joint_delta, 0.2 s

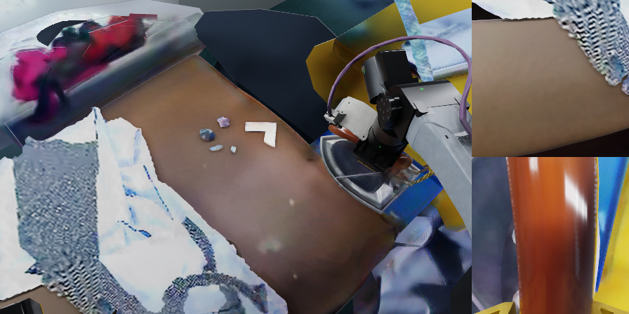R joints -12 105 98 -62 13 -44, 403 -355 182, 29 -29 -91, 43 -81 40, 28. L joints 14 77 98 -84 7 12, 272 277 306, 47 -1 -88, 0 -100 1, 93. Camera 76 50 805, 53 -21 -82, -36 -93 0

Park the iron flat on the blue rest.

R480542505597489515472 L500500500500500500501
